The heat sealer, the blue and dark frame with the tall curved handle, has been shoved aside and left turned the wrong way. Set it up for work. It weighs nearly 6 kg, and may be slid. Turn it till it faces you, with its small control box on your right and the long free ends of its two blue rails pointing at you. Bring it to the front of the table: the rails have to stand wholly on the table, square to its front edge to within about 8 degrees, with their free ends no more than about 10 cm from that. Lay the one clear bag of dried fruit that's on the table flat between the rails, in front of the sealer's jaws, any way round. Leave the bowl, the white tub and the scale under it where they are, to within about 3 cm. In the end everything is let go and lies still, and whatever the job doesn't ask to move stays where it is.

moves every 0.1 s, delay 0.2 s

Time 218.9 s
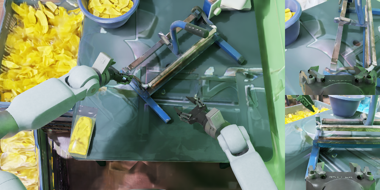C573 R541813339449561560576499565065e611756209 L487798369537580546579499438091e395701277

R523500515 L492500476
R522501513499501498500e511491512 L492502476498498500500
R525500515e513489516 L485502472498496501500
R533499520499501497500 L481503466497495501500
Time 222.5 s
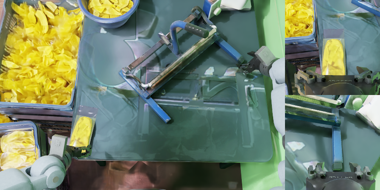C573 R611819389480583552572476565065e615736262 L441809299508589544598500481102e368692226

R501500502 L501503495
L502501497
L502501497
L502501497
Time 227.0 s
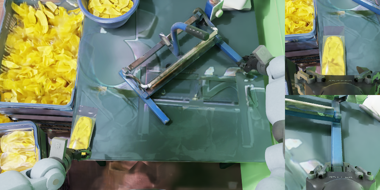C573 R611828391477585548574482565030e606734272 L441810297508590543598500482102e368692226

R506502490497502502490
R506502489497502502490
R506502488497502502490
R505502489497502501490
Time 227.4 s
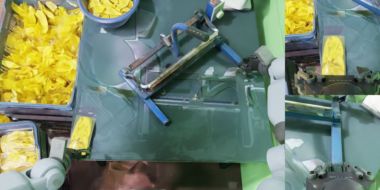C573 R611828389475585547575486564030e608735270 L441810297508590543598500482102e368692226

R505503489497502501490
R504503489497502502490
R504503488497502502490
R504503488497501502490
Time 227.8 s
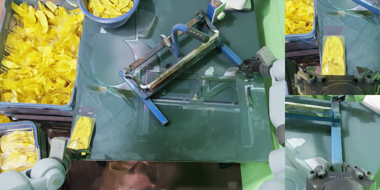C573 R611828387475585546577489563030e609735269 L441810297508590543598500482102e368692226

R504503488497501502490
R503503488497502502490
R503504487496502502490
R503504488496501502490
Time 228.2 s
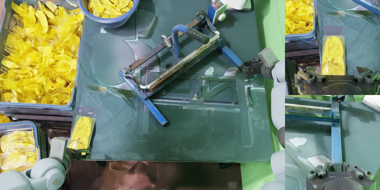C573 R612827384473585545578492562029e610735267 L441810297508590543598500482102e368692226

R502504487496501503490
R502504487497502503490
R502504487497502503490
R501504487496501502490
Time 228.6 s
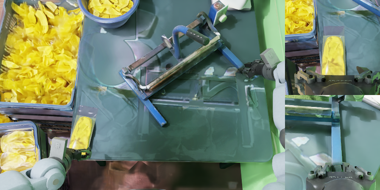C573 R612827382472586543579495561029e611736266 L441810297508590543598500482102e368692226

R501505487496501502490
R501505487497501502490
R500505486497501502490
R500505486497502501490
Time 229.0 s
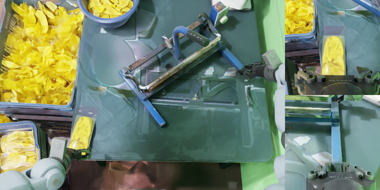C573 R612827380470586543580498559029e613736264 L441810297508590543598500482102e368692226

R500505487
R499505489
R499504491
R499504492
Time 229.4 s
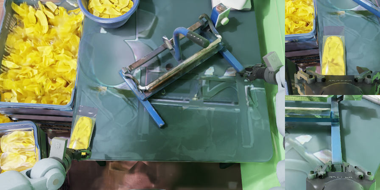C573 R612827378471586542582499558029e614737261 L441810297508590543598500482102e368692226

R499505492
R499505493
R499504493
R499504493
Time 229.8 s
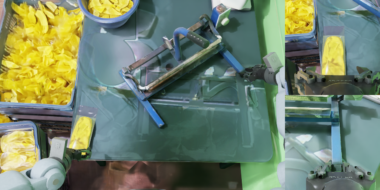C573 R612827377471586542582499558029e615737261 L441810297508590543598500482102e368692226

R499505493
R499505494
R499504494
R500501497499500501517
R500499501501500501517
R497502506502499503515
R494504511503499503500
R495506508
R497506505
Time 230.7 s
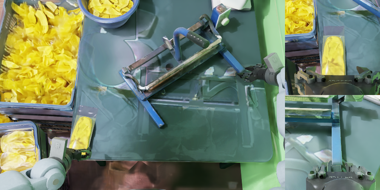C573 R611827378468584543581500559044e614737261 L441810297508590543598500482102e368692226

R500503502500501500460
R500501501500501500460
R500500501500500500467
R500500501500500500472
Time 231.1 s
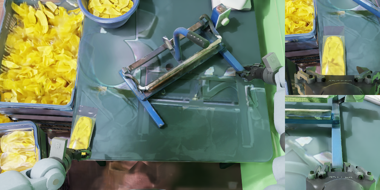C573 R610829380467584544581501558031e612737264 L441810297508590543598500482102e368692226

R500500501500500500472
R500500501500500500472
R499495505
R499490508
R499487510
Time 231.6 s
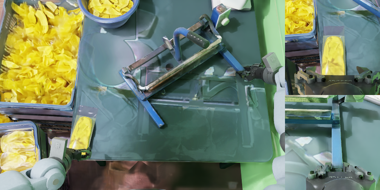C573 R610829380467584544581501559029e612737264 L441810297508590543598500482102e368692226

R499483512
R499484508
R499485505503501501490
R499486500503502501490
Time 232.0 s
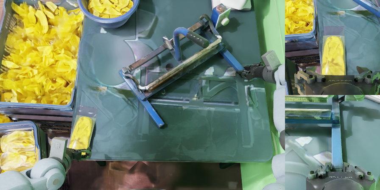C573 R610829380468585542581502558029e612737264 L441810297508590543598500482102e368692226

R499487497502502501490
R498487495502502501490
R498486493503502501490
R498486491503503501490
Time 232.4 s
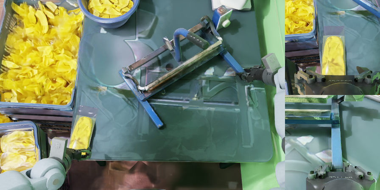C573 R610828377470585543583502556029e614738259 L441810297508590543598500482102e368692226

R496490488502503501475
R495490488502503501475
R495490488502503501475
R494489488502503501490
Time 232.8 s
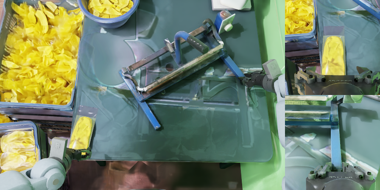C573 R610827371472585545586501551027e619741250 L441810297508590543598500482102e368692226

R494489488503503502490
R493489489503503502490
R493489489503503502490
R492489488503502502490
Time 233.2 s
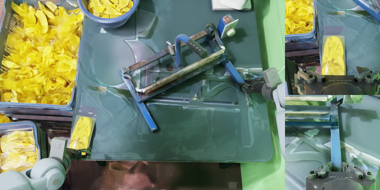C573 R610827363475584548589501545027e622743239 L441810297508590543598500482102e368692226

R492489488504502502490
R492489488504503502490e509496477
R491489488503503502490e510494479
R490490487503502501490
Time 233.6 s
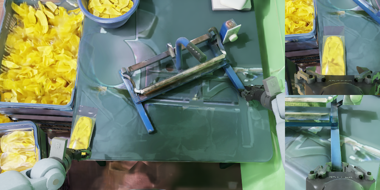C573 R609826357476583551591501541027e623744231 L441810297508590543598500482102e368692226

R490490488503502501490
R489489488503502502490
R489489488504503502490
R488490488504503502490e508491481
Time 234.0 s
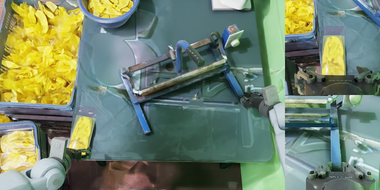C573 R607826349479582554593501536027e626743221 L441810297508590543598500482102e368692226

R488490489503502502490e510488484
R487491487503501501490
R486491488503502501490
R485491488503503502490
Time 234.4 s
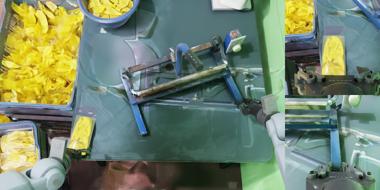C573 R606825344481580557595500531027e627741214 L441810297508590543598500482102e368692226

R485491488503503502490e507488485
R484491487504502503490e510484486
R483492486503501502490
R484493488503501502490
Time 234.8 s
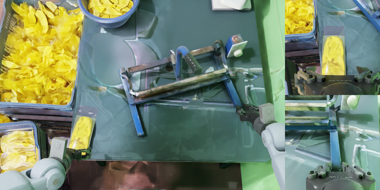C573 R604824338485578560597500525027e628740207 L441810297508590543598500482102e368692226

R484492491503501502490e505490491
R486496493502501502490e508488497
R488500495
R489502496
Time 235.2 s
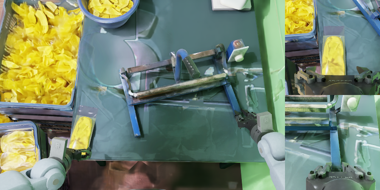C573 R602824332488577563598499521027e630736202 L441810297508590543598500482102e368692226

R489503495
R490505495e506492502
R491507494e507491504
R492508493
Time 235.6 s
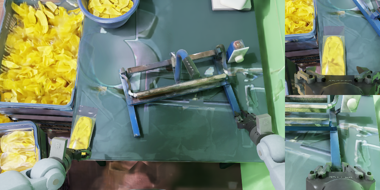C573 R602824332488576564598498521027e631734202 L441810297508590543598500482102e368692226

R492509492
R492508492
R492507493
R492507493
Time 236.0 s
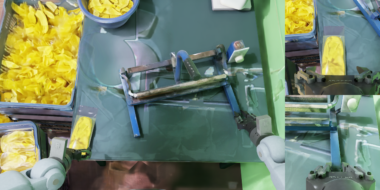C573 R602825332487575565598499521026e633732203 L441810297508590543598500482102e368692226

R492507493
R492507493
R492506493
R492506493
R492506493
R496503497499499501519
R500499501500499501519
R499504503501498502517
R502509506501498501506
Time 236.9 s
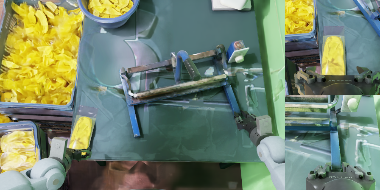C573 R602825332486575565598500522033e633732203 L441810297508590543598500482102e368692226

R502511504e501501508
R501509503e501501507
R501505502501500500460
R501502501501500500460
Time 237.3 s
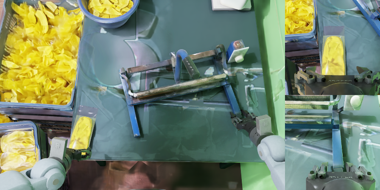C573 R601828333483574565597501524045e633733205 L441810297508590543598500482102e368692226

R500501500500500500467
R500500500500500500472
R500501500500500500472
R500501500500500500472
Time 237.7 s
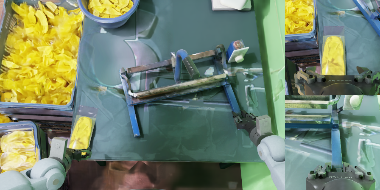C573 R602828334483574565597501524029e633733205 L441810297508590543598500482102e368692226

R499495504
R498490509
R497487511
R496483513
R494484509
R493484506503501501490e505492502
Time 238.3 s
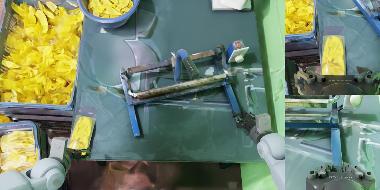C573 R602829333484576563597501524029e633733206 L441810297508590543598500482102e368692226

R490486501503501501490e506490499
R488487498504501501490
R486488495504501501490
R485487493503502501490
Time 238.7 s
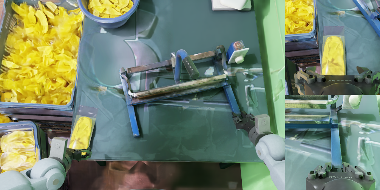C573 R601828332486576563598500521029e634731206 L441810297508590543598500482102e368692226

R484488492503502502490
R483488491503502502490
R481491488502503502474
R481491488502503502474
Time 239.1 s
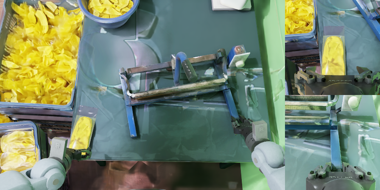C573 R599826326490575565599499516027e634730201 L441810297508590543598500482102e368692226

R480490489503502502474
R480490489503502502490
R479491489502502503490
R479490489502502503490
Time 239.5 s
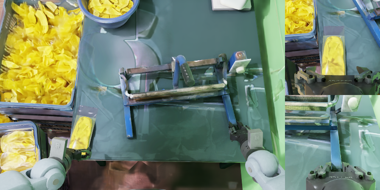C573 R597826321494574566599498511027e633729196 L441810297508590543598500482102e368692226

R478490489502503502490
R478490489503503502490
R477491489503502503490
R477491488502502503490
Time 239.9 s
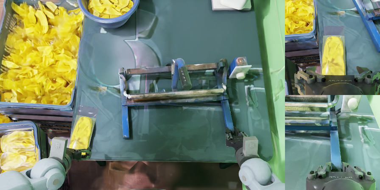C573 R593826314499574567600498504027e631730191 L441810297508590543598500482102e368692226

R476491488502502503490
R476491489502502503490
R477491490502502503490
R478491492502501503490
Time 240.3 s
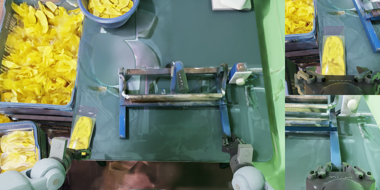C573 R590825309502573568600498500027e629731187 L441810297508590543598500482102e368692226

R481494494502500503490
R484497496502500503490
R486499497502500503490
R486500496501499503490
